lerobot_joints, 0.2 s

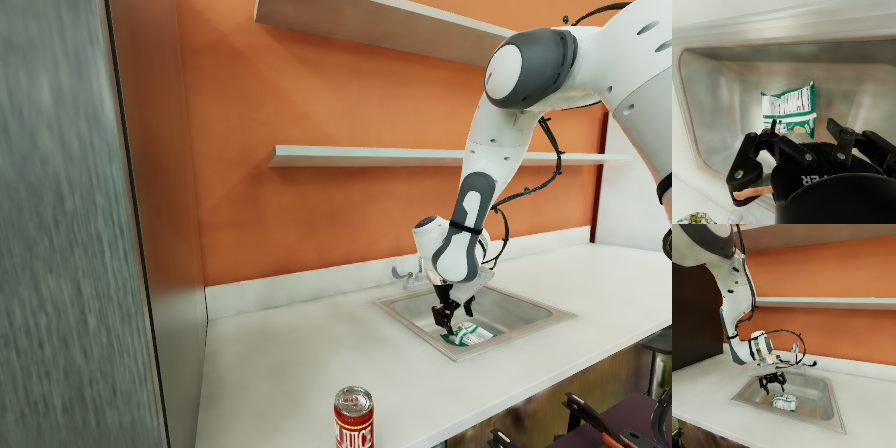R joints -4 29 -9 -127 -40 153 17, 520 -157 92, -3 -36 -93, -11 93 -36, 88. Camera -49 456 513, 92 -37 -13, -38 -93 -4
{"j1.pos": -3.5, "j2.pos": 29.2, "j3.pos": -8.9, "j4.pos": -126.6, "j5.pos": -39.8, "j6.pos": 152.5, "j7.pos": 16.9, "grip.pos": 100}

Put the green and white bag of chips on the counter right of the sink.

{"j1.pos": -2.7, "j2.pos": 29.3, "j3.pos": -9.8, "j4.pos": -126.1, "j5.pos": -41.0, "j6.pos": 152.6, "j7.pos": 17.6, "grip.pos": 100}
